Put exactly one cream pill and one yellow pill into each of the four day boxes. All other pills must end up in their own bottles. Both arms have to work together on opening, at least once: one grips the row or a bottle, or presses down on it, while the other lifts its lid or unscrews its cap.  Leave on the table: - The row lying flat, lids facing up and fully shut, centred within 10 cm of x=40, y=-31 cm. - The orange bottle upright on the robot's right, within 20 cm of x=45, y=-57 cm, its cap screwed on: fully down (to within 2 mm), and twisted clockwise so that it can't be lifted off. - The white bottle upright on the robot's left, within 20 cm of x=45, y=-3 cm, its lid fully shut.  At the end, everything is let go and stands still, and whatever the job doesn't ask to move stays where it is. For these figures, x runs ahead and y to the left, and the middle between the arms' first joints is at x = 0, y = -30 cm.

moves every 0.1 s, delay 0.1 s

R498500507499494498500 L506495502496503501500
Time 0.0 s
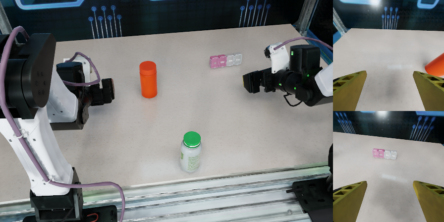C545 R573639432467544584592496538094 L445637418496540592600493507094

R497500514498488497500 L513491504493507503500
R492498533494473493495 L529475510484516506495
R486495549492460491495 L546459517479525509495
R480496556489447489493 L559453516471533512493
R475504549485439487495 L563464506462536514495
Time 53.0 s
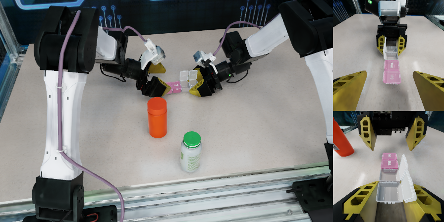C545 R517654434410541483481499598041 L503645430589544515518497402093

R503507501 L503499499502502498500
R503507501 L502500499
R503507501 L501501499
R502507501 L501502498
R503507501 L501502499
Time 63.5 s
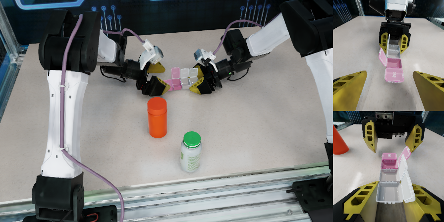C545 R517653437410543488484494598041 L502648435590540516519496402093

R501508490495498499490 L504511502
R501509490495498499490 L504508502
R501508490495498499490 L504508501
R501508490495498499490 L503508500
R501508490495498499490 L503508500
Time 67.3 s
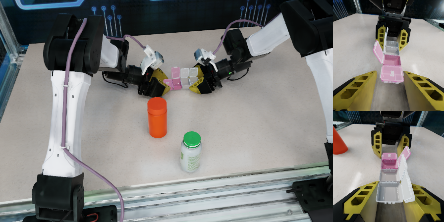C545 R518653438410543488484493599041 L503652434591539512517492402053

R501509488495497499490 L501483509504500500500
R500509488495497499490 L501483509505500500500
R500509487495497499490 L501481510505500500500
R500509488495497499490 L501479512505500499500
R501509488495497499490 L501476514506500499500
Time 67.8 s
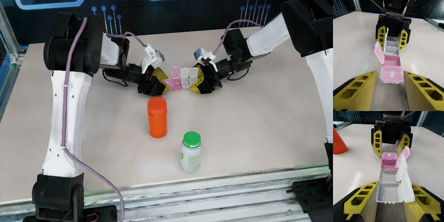C545 R518653438410543488484493599041 L503651434591540511516490402053

R500509488495497499490 L501475516506500499500
R500509487494497499490 L500476518507500499500
R500509486494497499490 L499477520507500499500
R499509484494496499490 L498480522507500499500
R499509484494496499490 L497485523505499499500
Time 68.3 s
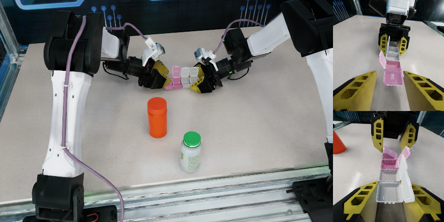C545 R518653439410543490485493599041 L504645438591539512516493401053

R499509484494496499490 L496494516
R499509485494497499490 L496500506495501498500
R499509485494497499490 L497501500494501498500
R499509485494497499490 L495500491493501497500
R499509485494497499490 L493501485492502497500
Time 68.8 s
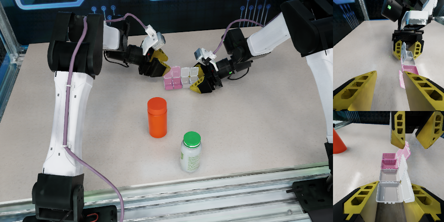C545 R518653439410543489485493599040 L503642447590540517518503402052

R499509485494497499490 L486501475493503498516
R499509485494497499490 L479501466493505499516
R499509485494497499490 L480500459494507499535
R499509485494497499490 L484493458496508500526
R499509485494497499490 L493484465497507498514
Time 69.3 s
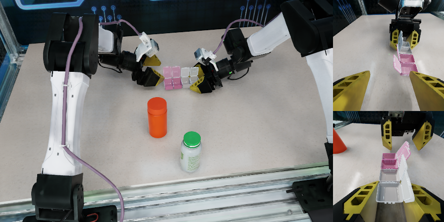C545 R518653439410543489485493599040 L497648443589544515516502401086

R499509485494497499490 L499479473498506497500
R499509485494497499490 L501479479497504496500
R499509485494497499490 L501482481496503495500
R499509485494497499490 L501482482495502495500
R499509485494497499490 L501482483495502495500
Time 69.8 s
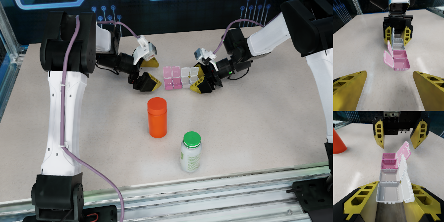C545 R518653439410543489485493599040 L496647439588545512512504401093

R499509485494497499490 L502483486495501495500
R499509485494497499490 L502486490496501495500
R499509485494497499490 L501493493497501496500
R499509485494497499490 L501498495497500497500
R499509485494497499490 L500501497
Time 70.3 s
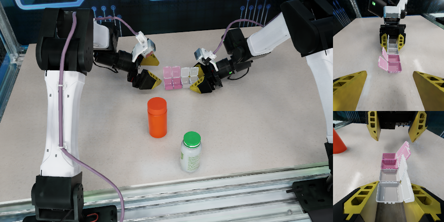C545 R518653439410543489485493599040 L496643436590543510510501401093

R499509485494497499490
R499509485494497499490 L500499502
R499509485494497499490 L500499503
R499509485494497499490 L500499503
R499509485494497499490 L500499503
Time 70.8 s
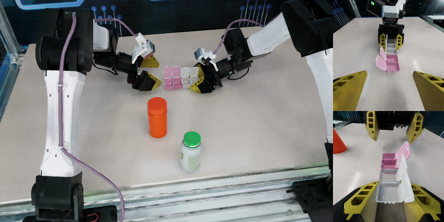C545 R518653439410543489485493599040 L496643435590542509510499401093

R499509485494497499490 L500499503
R499509485494497499490 L500499503
R499509485494497499490 L500499502
R499509485494497499490 L500499502
R499509485494497499490
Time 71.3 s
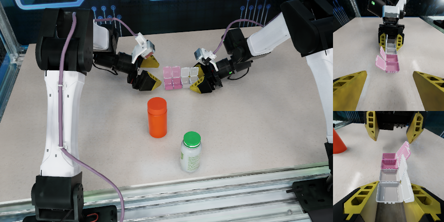C545 R518653439410543489485493599040 L496643435590542509511498401093

R499509485494497499490
R499509485494497499490
R499509485494497499490
R499509485494497499490
R499509485494497499505 L497493499
R499509485494497499500 L495487496
R499509485494497499517 L486475488501497500500
R499509485494497499517 L478465479501495500500
R500509485494497499535 L466472464500486497500
R501509486494497499525 L459484457499479495500
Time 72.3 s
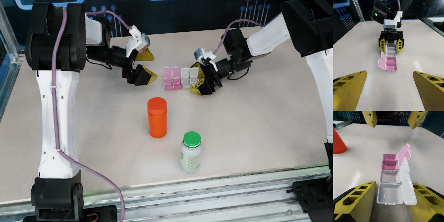C545 R518653438410543489484492598061 L491634432590541515515502401093

R506508490494498499525 L464498463499479494500
R511507493494498498513 L473500481502481494500
R520504501494500498508 L487499498505489496500
R528501510496501498500 L495500503504494498500
R534496517 L499500506504498499500
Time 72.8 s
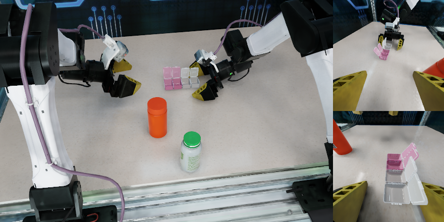C545 R519653435411543485482497598092 L480631418587537534537497407093

R538491524500503500500 L500502503
R536477523500503502500 L500504501
R530464517500502504500 L500505499
R514451503500505502500 L500506498
R501440493500508499500 L500505498
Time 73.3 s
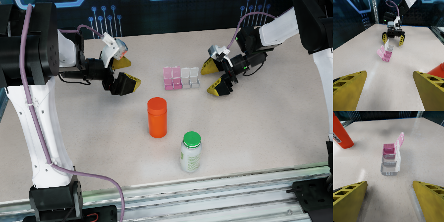C545 R531653440414549486486502599093 L479630420586535536539500408093

R481431477500516493500 L500503499
R462427468501523488500 L500503500
R448433462500528485494 L500503500
R445438466500533484494 L500503499
R451444472499538483493 L500503499
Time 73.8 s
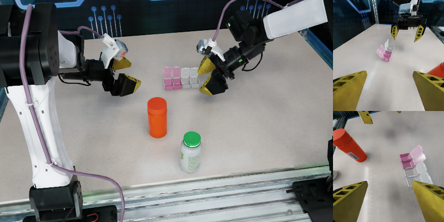C545 R522636419426567496502509600089 L479630420586535536539500408093

R456448473498542482500 L500503499
R459449470496543481495 L500502500
R459444470497544482500 L500502500
R467456473498539486500 L500502500
R477482475496535487500 L500502500
